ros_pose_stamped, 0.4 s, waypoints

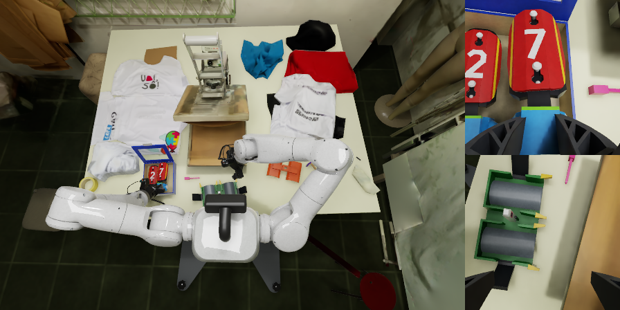R 280 -11 256, -8 29 -95, 95 30 1, 77. L 213 384 122, 50 -14 -85, 7 -98 20, 30. Camera -15 -31 1343, 32 2 -95, 2 -100 -1
right_pose: {position: {x: 0.2803, y: -0.0110, z: 0.2556}, orientation: {x: -0.585, y: -0.797, z: -0.096, w: 0.119}}
right_gripper: {position: 0.0771}
left_pose: {position: {x: 0.2131, y: 0.3840, z: 0.1218}, orientation: {x: 0.961, y: 0.059, z: 0.257, w: 0.089}}
left_gripper: {position: 0.0298}

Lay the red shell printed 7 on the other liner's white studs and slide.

right_pose: {position: {x: 0.2802, y: -0.0110, z: 0.2556}, orientation: {x: -0.584, y: -0.797, z: -0.095, w: 0.119}}
right_gripper: {position: 0.0778}
left_pose: {position: {x: 0.2124, y: 0.3746, z: 0.0985}, orientation: {x: 0.963, y: 0.028, z: 0.263, w: 0.046}}
left_gripper: {position: 0.0000}
